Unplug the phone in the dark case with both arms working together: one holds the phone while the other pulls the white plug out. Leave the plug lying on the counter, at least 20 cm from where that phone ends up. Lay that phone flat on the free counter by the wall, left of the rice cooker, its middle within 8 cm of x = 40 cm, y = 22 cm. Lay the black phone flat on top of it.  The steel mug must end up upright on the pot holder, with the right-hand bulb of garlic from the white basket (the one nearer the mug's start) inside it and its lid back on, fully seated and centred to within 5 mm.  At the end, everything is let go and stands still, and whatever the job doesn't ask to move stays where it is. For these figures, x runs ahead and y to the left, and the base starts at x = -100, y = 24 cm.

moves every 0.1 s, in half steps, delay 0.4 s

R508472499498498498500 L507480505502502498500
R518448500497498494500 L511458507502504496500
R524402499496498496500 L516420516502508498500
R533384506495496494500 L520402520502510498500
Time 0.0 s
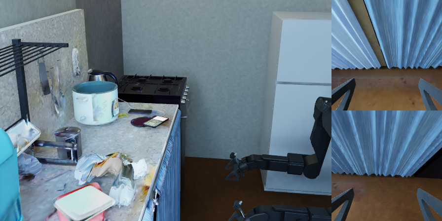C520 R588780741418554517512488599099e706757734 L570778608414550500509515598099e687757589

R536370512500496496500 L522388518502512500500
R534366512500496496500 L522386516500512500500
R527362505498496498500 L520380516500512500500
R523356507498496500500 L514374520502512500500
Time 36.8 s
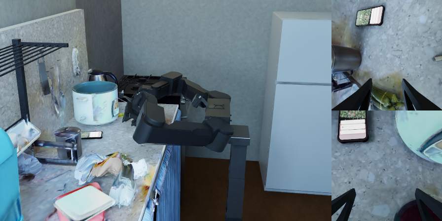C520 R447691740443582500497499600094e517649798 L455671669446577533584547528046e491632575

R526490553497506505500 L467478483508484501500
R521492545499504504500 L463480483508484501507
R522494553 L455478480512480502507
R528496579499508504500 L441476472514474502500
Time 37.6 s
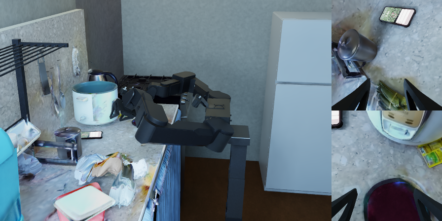C520 R458692759441581501500499600089e537652810 L441663662437572529573542554052e493631573

R509498573496514503500e553522514 L454492474508484501500
R509500561496510503500 L452494477508484501505
R510492565499506504500 L441494470510480502505
R514494593497512505500 L428492462512476502500
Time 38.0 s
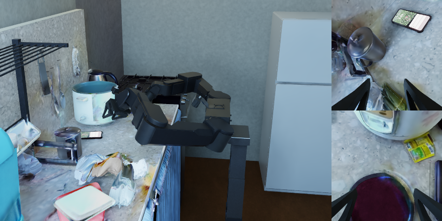C520 R461692768440580502501498600089e547654814 L433661658433569527566538565052e493632573

R510496569496512503500 L452496475508484501500
R509498563496512501500 L452494477508484503500
R510496567498506502500 L442492476513480504500
R516498593496512503500 L428492466515476504500
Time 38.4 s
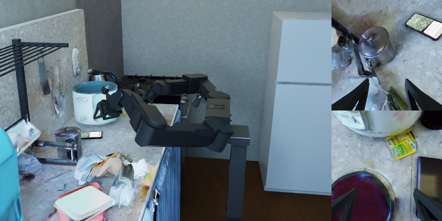C520 R462694780439579504503498600089e556657816 L423660653430567523557534575056e492633573

R513496573496514503500 L453494483508486501500
R510496555496512503500 L454490487508486503505
R507496549498506502500 L441484484513482504505
R514498567498508502500 L431488474515478504500
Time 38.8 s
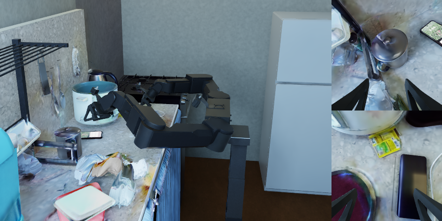C520 R464695791439579505506498600089e564658817 L413659646426564519546528584056e491635573

R512496555498510502500 L429488472515478504500e473522522
R509496531498508500500 L429488472515478504500e471524524
R503496510 L427488474517478506500
R501494510 L427488474517478506506
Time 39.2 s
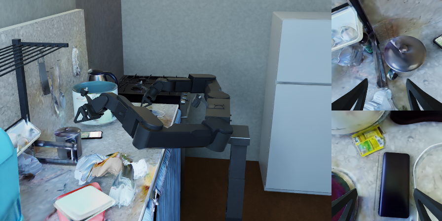C520 R465695801439579507509498600089e569658817 L401658640422561514533521592059e488637575

R503494510 L433488473515478506506
R503494510 L442492478513482504500
R503494506 L453494485510486502500
R503494506 L462492487510488502500
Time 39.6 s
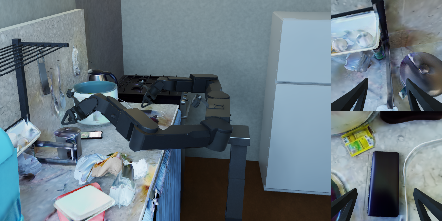C520 R466695804439579508511498599089e571658817 L390657635419558509520514597060e484640579

R503496506 L469494495508492501500
R503498504 L476496500508494501500
L480498501506494501500
L482498505506496501500
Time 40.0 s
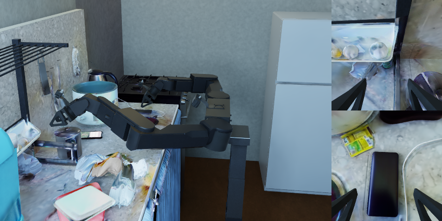C520 R466695804439578508511499599089e571658817 L380655629416554503508507599064e481642583

L482498505
L482498505506498499500
L482498503506496499500
L487498508
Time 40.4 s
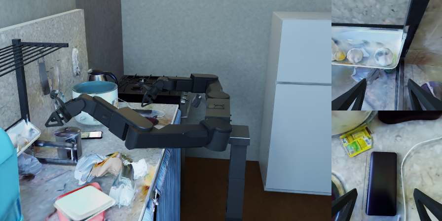C520 R466695805438578508512499599089e572658817 L376654627415553500503504600064e479642585

L494500511
L496500513
L496498513
L498498510
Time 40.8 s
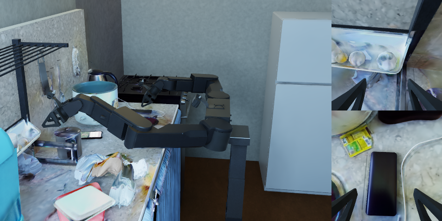C520 R466695805438578508512499599089e572658817 L373654625415552499500502600064e478642587

L499500506
hold
hold
hold
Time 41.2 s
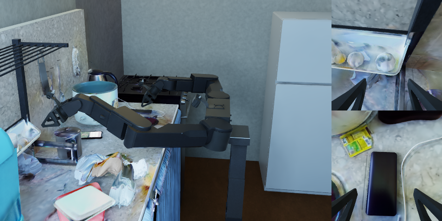C520 R466695805438578508512499599089e572658817 L372654626415553500500501600064e478642588

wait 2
L483506496
L464516491
R492514499500502500500 L455526484
R484530498 L457530482
R489528494 L473518484
R485530492499500496500 L480514487
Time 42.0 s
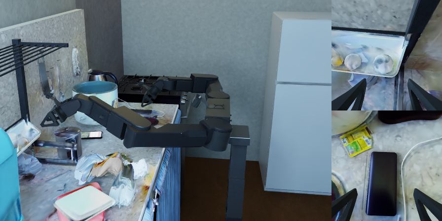C520 R466695805438578508512499599089e572658817 L370654627415552501502501600064e477643589

R480530491 L479512493
R480538487499500496500 L477518497
R487528492 L488514498
R489522492499500496495 L491510493
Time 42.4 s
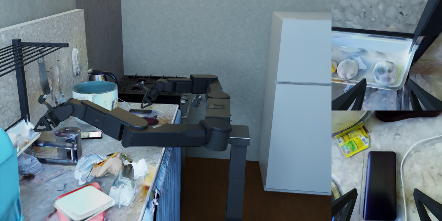C520 R465698806438578509514499599089e571659817 L363659625415552500501501600064e474645595

R487520494500500498495 L489506494
R486524490 L487510496
R486524490 L488512500
R487524492 L490510498
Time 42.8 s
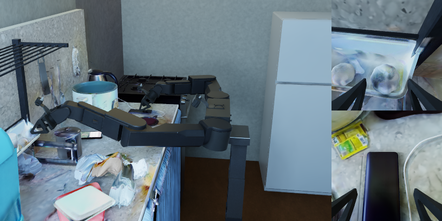C520 R463702806438578510516500599088e568659817 L360662625415552500501501600064e472646598

R487522492 L490514499
R491518491 L494512499
R491512491 L498510502
R493510493 L501506504
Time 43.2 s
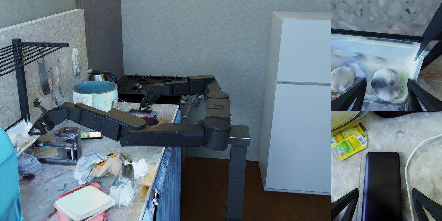C520 R462704805438577510516500599084e567659817 L358663625415552500501501600064e472646600

R493510493 L501506504
R493510493 L501506504
R493510493 L501506504
R495506495 L501506504
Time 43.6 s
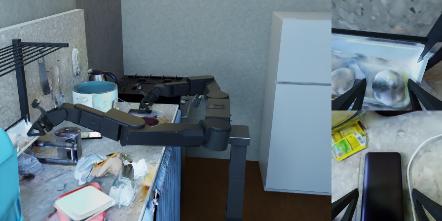C520 R461706805438578510516500599084e566660817 L357664624415552500500500600064e471646601

R498502498 L501506504
L499504504
L499504504
L501504504
hold
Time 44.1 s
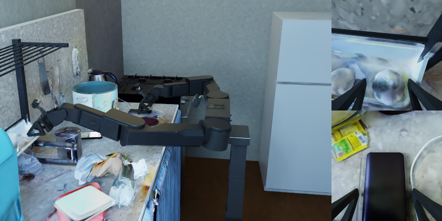C520 R461707804438578510515500599084e564660817 L357664624415552500500500600064e471646601

hold
hold
hold
R500498500500502500460 L500500500500498502460
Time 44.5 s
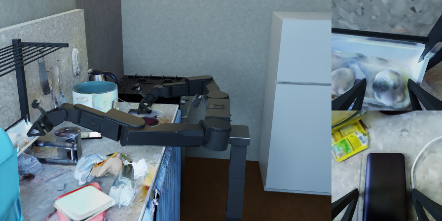C520 R460707804439578510515500599084e564660817 L357664624414552500500500600064e471646601

R500500500500502500460 L500500500500498502460
R499498496500500500460 L500494502500500500460
R499498496500498500460 L502490500500500500460
R499498496500498500460 L500490498500500502460
R500498500500500500460 L500490498500500502460
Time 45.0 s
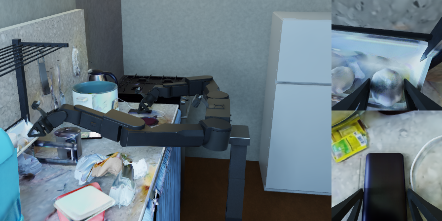C520 R460707804439578510516500599064e564660817 L356665624414551499499500600050e471647601

R500480500 L506466497
R500462498 L512444496
R502440484 L522426497500502500490
R500422472501498506490 L532412495500502500490
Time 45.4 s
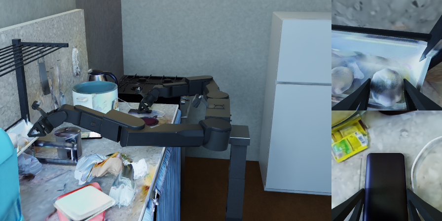C520 R460707804439578510516500599064e564660817 L357665624414552499499500600050e471647601

R493430438501492510490 L539432492500506500490
R491454423501490510490 L544460481499508496490
R495476412503486506490 L547480477499506492490
R493474412503488506490 L546478483499506492490
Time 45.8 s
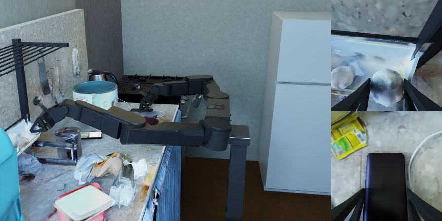C520 R462704803443581510517500598064e564659817 L360659626417555501501500600050e472644600

R491472414503490508490 L549472493499510492490
R489470415503488508490 L549474491499510492490e522498456
R490472417503488506490e452508493 L548480485499510492490e522502456
R488472419501490508490e446510490 L544480485499508494490
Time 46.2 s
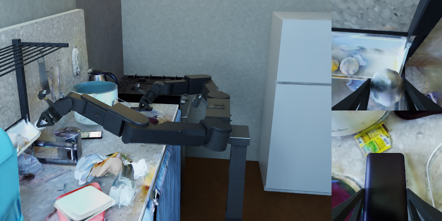C520 R462699791441581508515501599064e560658817 L368655626421561505507500600050e476641593

R487484413499490506490 L547488487499508492490
R491488414501490504490 L547484491499510492490
R488484417501488506490 L549476487499510494490
R488484419503488504490 L548474485499508494490
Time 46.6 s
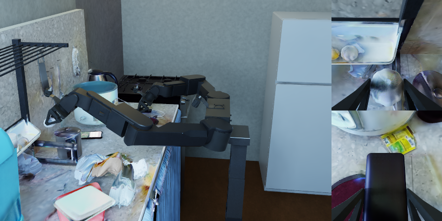C520 R460696776440580507511499599064e550658815 L378654626428568510514500599050e479640586

R487482423503492504490 L548478485497508494490
R482480420501490506490 L545480489497508494490
R482482422501490506490e432500466 L545480491497508494490
R477484429503492506490 L527482488
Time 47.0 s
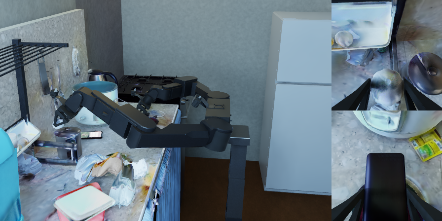C520 R458697759440580503506501600064e536659810 L388655626437576515522500597050e483640580

R473490425501490504490 L508482487
R467490430501492504490 L502486486e516474496
R455490444501496504490 L502486488e518470495
R444488450501496504490 L501482478497496505490
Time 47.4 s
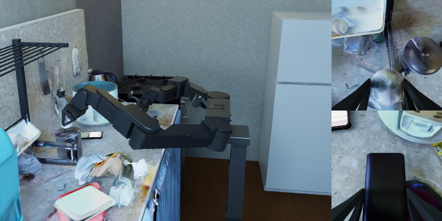C520 R455695746439580501502500600064e524658804 L396654626442580517528500596050e486639577

R439486455501498504490 L499484482
R432488464501498504490 L498488486
R427488470 L499492496
R424490481498502502490 L500494498e509476503
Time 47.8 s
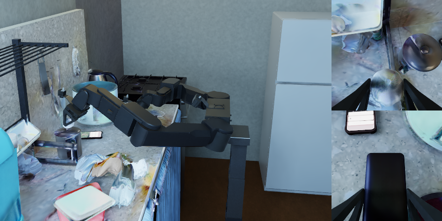C520 R448696730440580497495500600065e510658794 L397654626443580517529500596050e488636577

R423492483498500502490 L500496498e509476503
R425494487 L499500492
R436492491496502503490
R448490492e483516480
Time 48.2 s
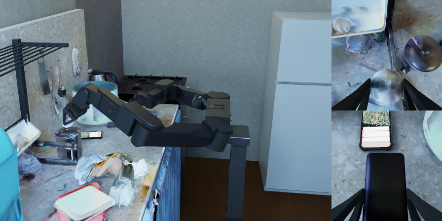C520 R438695722439579495491499600065e502658787 L397653625442579517528500596050e488635576

R470488500e491512491
R472490500
R471488498498500502490 Le507482503
R469486497 Le509480503
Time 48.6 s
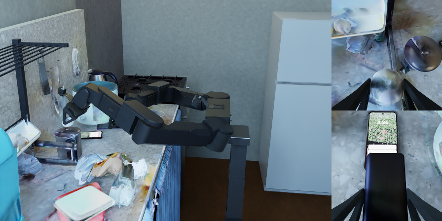C520 R425696718439579494489498599065e497659781 L397652625441579517528501596050e489633576

R475486498 L501492496
R478486499 L500492502
R480486499 L500496502
R480486499496500503490 L500496502
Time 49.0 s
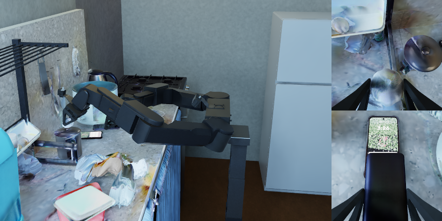C520 R421696717439579494489499599065e495660778 L397653625442580517528500596050e490632576

R479486497 L500496502
R484486500
R492488501
R496488503 Le503488504
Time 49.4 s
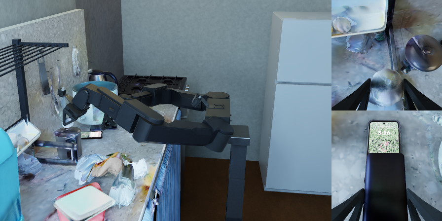C520 R418696716439579494489498599065e494660776 L397653625442580516528501596050e490631577

R496488503 Le503488504
R496488503
R496488503
R496490503
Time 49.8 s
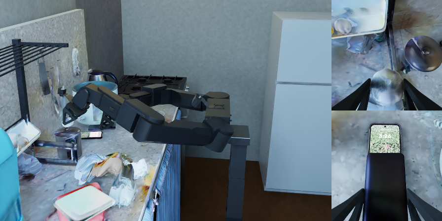C520 R416696715439579494489499599065e493660775 L397652625441579517528500596050e490631577

R497494505
R497496505
R499496504
R498498502
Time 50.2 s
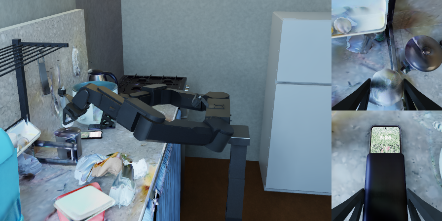C520 R416695715439579493488500599065e493660775 L397652624442579517528500596050e491630577

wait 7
R477504497
R453508495
R434516490
R431522482
R439522487
